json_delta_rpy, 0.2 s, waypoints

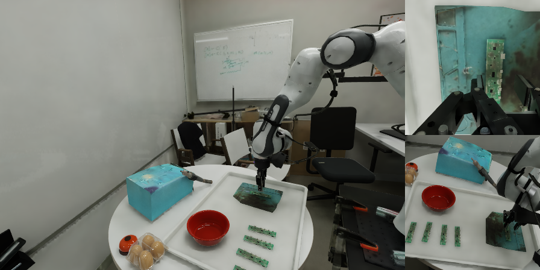R 520 -154 56, -1 0 -100, -2 100 0, 45. Camera 302 740 590, 50 -82 -27, -86 -51 -5

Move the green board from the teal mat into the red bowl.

{"arm": {"position": {"x": 2.8, "y": 0.9, "z": -17.2}, "rotation": {"roll": 0.0, "pitch": -0.8, "yaw": 0.2}}}
